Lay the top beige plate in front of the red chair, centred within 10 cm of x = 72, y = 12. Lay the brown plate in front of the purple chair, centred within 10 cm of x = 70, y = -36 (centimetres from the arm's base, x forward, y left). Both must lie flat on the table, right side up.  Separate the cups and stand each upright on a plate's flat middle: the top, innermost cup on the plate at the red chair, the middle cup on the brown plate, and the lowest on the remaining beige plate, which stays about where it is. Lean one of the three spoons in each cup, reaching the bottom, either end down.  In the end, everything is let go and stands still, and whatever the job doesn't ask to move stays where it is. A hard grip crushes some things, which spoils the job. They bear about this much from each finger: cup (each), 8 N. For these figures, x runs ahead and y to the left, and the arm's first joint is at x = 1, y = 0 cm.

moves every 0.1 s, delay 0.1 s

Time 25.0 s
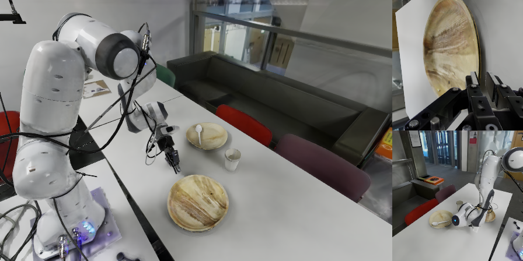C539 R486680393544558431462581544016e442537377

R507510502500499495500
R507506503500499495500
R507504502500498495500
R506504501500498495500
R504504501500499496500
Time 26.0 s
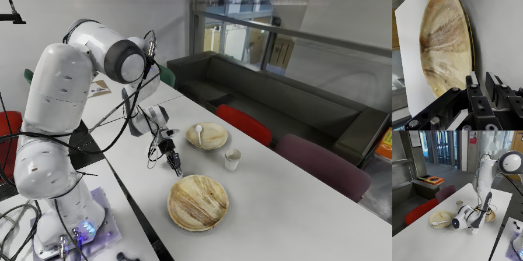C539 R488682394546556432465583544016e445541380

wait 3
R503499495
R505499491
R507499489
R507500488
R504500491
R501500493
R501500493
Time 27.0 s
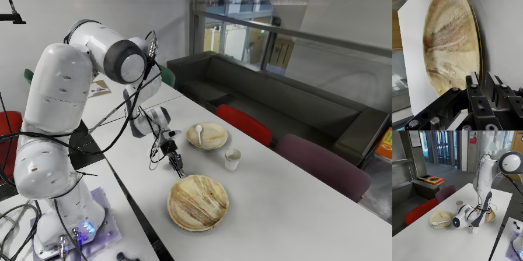C539 R490682391547555431466584543016e445541380

R502501492
R502501491
R502501490
R503501490
R502501491
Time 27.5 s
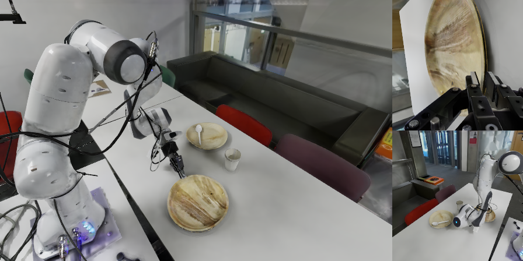C539 R492682389547554430467584543016e445541379

R500501494502499502500
R499501496502499503500
R498501497502499503500
R498501498502499503500
R498501498502499503484
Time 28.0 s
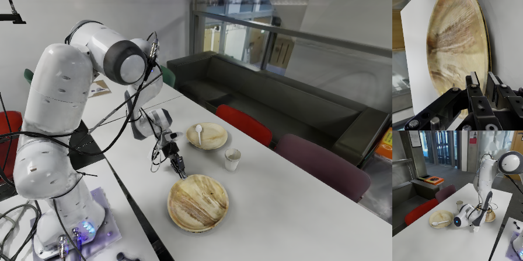C539 R492682388547554430467584542016e446541379

R498500498502499502484
R499498498501499502487
R500497498
R500498500
hold
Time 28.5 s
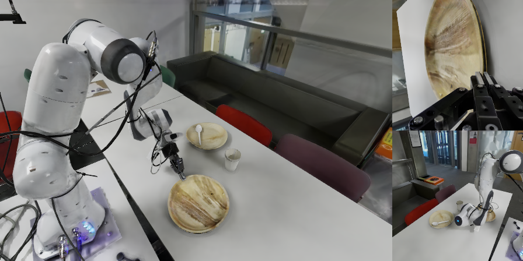C539 R492682387546556431465583544004e445540378

hold
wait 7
R499494501
R499488501
R499481500
R499475499
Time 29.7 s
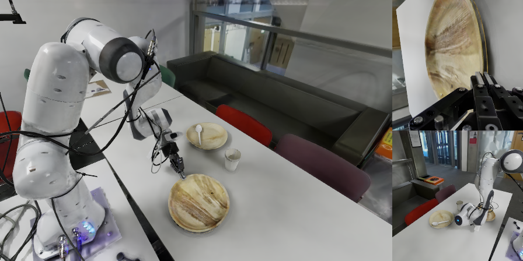C539 R492681388547556432464583544004e444538376

R497464496
R496456495
R496455494
R496457493
R495469491
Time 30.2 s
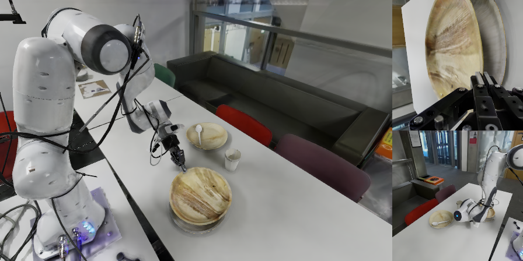C539 R493669390547557433464582544004e437532373

R494481491
R494490491
R494496492
R495498493
R496497495
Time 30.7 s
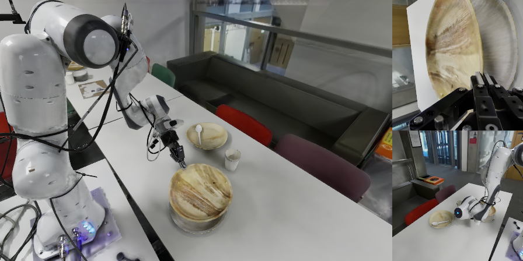C539 R492665388547556432464583544004e433529370

R498497498
R499497499
R500498500
hold
hold
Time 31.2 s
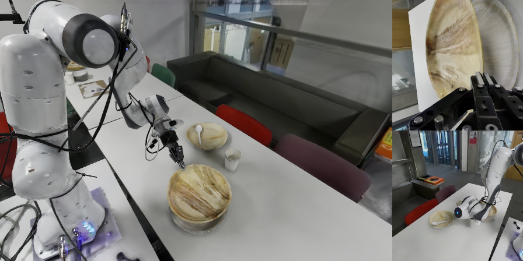C539 R492664387546556431465583543004e433529370

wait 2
R514500499500497500497
R527501498501494500497
R552502496501488501497
R573505496502484502497
R587510495503479503497
